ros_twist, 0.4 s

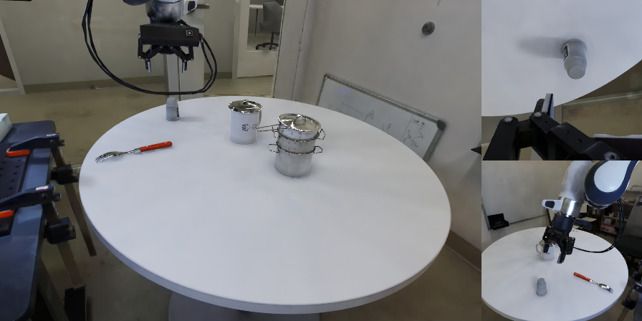R 495 257 166, 5 38 -93, -98 20 3, 88. Camera 311 -599 393, 39 76 -52, 90 -43 6

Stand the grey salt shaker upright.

twist: {linear: {x: -0.107, y: -0.069, z: 0.059}, angular: {x: -0.28, y: 0.07, z: 0.00}}
gripper: {position: 0.087}
